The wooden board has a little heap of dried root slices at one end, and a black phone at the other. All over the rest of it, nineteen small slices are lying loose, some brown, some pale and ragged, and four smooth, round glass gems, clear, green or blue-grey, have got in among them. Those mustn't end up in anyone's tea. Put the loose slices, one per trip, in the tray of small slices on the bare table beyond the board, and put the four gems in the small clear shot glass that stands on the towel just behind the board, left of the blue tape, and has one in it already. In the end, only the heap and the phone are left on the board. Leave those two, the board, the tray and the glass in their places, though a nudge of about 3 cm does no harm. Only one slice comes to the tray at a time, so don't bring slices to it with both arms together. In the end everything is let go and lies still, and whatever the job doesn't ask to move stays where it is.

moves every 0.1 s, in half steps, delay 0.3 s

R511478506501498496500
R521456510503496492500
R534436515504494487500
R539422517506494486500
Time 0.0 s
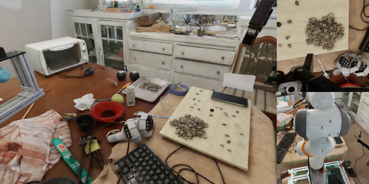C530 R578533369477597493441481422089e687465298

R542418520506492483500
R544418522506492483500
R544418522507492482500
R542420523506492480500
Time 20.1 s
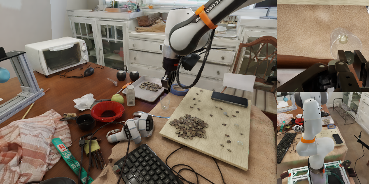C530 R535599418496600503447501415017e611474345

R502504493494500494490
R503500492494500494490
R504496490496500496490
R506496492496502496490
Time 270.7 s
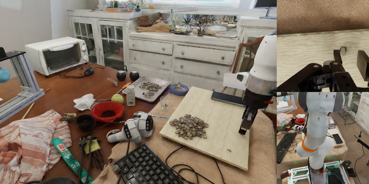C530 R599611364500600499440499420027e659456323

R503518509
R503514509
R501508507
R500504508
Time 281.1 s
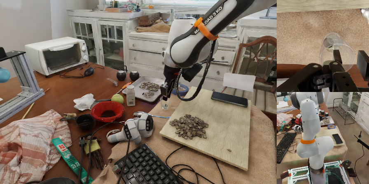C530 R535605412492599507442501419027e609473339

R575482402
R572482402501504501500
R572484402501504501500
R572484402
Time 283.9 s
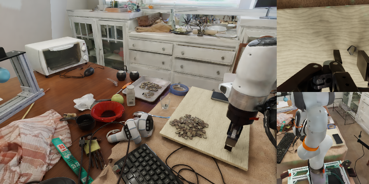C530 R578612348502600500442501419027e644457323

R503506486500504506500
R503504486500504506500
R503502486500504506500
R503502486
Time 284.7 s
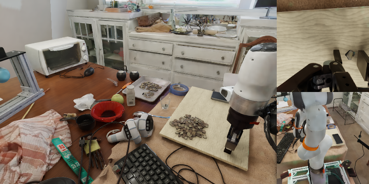C530 R578615347500600500440500420027e641457324

R504500493
R504500496
R504500496
hold
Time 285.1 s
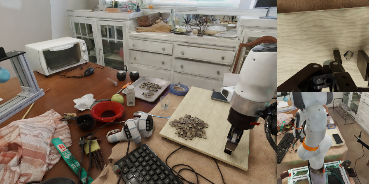C530 R578615346500600500440500420027e642457324

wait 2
R503500500500500497473
R503500500500500497473
R503502500500500497475
R504502504500500497485
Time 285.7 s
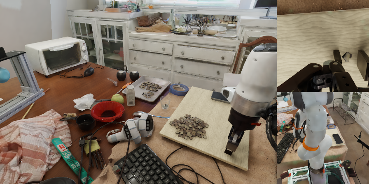C530 R578615346499600500440500420026e642457324

R504502507500500497493
R506502506500500497492
R506502506500500497493
R506502506
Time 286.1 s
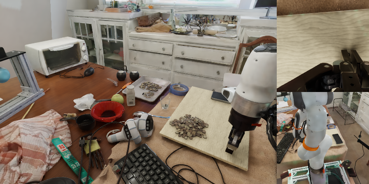C530 R578615345499600500440500420008e642457324

R504502507
R506502506
R503502506
R503502506
R503502506
R501502504
R501502504
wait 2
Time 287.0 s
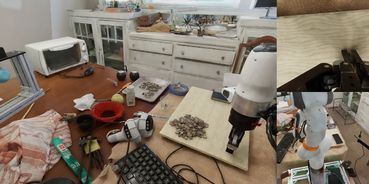C530 R579615345500600500439500420008e642457324

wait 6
R489474506501498501492
R477448508
R452432514504498504492
R423418516506498509492
R402430517506498511492
R392446518506498511492
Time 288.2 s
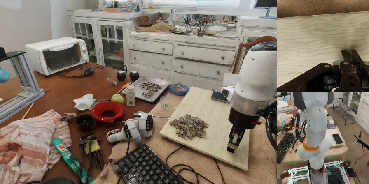C530 R579613346503600500440502420008e644457324

R387466518504500510493
R382482514504500507492
R377494511503500506493
R374502511503498506492
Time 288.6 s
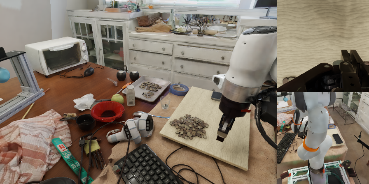C530 R569605350499600503440502420008e646457323

R373504515503498506492
R374504520503496506493
R379502534503496506492
R386502544503494506492
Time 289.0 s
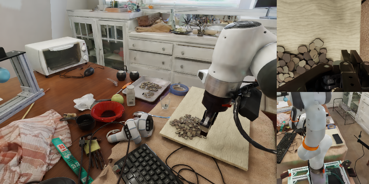C530 R555603354497600505439502420008e638458323

R402500560503494506492
R414500572503494506492
R427498585504494507492
R435498591504494507492
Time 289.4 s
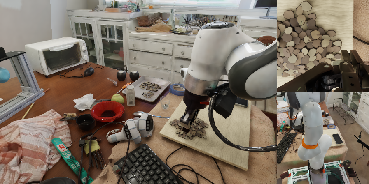C530 R542603359495600506439502421008e627461324

R438496591504494507493
R438496591504494507493
R437496590503494509492
R437496590503494509492
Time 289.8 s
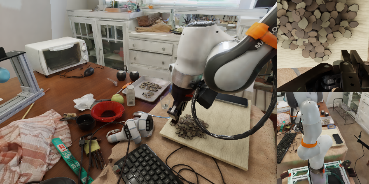C530 R535604372494599508440503420008e619464327

R435496588503494509492
R435496588504494507493
R434496587504492507493
R432498585504492507492
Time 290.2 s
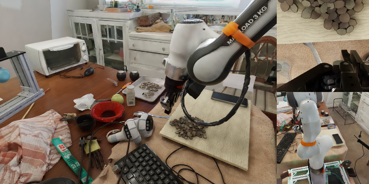C530 R530604386492599510440503420008e614468331

R431498584503492509493
R431498587503494509493
R431498587503494509493
R430498588503494509493
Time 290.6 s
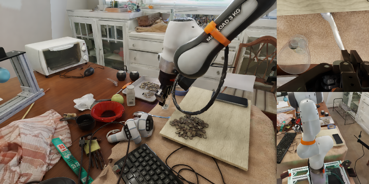C530 R526604400491599513440504420008e609472336

R428498587503492509493
R428498587503492509493
R427498588503492509493
R427498588504492510493
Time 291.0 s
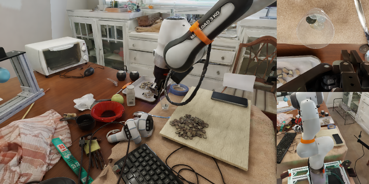C530 R521604414489598514440505420008e605477341

R427500588504492510493
R427504588504494510493
R427516585504494510493
R425528584504492510493
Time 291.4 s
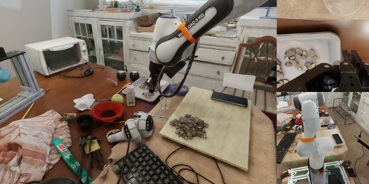C530 R517604428487598516441505420008e601484348

R427544574504492510493
R431550561504492510493
R439546546503492509493
R442540532503492509493
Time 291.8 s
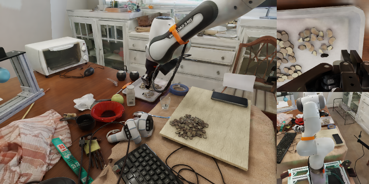C530 R513606442486597517440506420008e598492354

R446532522501492507493
R447526515501494507493
R452520511501494507493
R455514508500494508493
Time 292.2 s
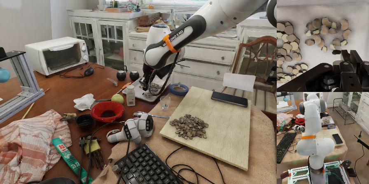C530 R510614449485597518441506420008e595502360

R459512504500494508493
R460510502500494508493
R460510500501492507493
R462506498501492507493
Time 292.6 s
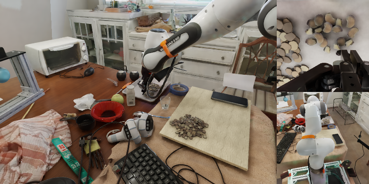C530 R508619452485597518441506420008e593508362

R460502497501492507493
R462498495501494507493
R463496494501494507520
R465494492501494507520
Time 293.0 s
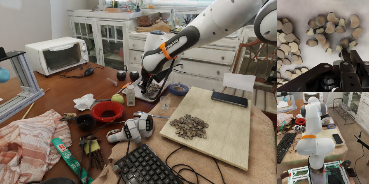C530 R508621453485597518441506420008e593510363

R465494492500494506519
R465494492500494506510
R466492491501494507500
R470494493500494506500
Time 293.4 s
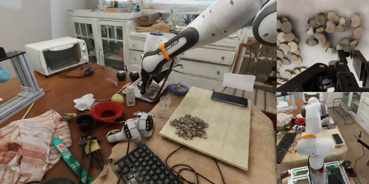C530 R507622454484597519441506419021e593511363

R480496494
R490498498
hold
hold
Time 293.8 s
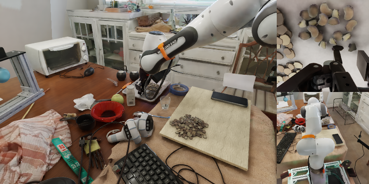C530 R504621453482597518442504418027e592512363

hold
hold
hold
R506472497500500500540
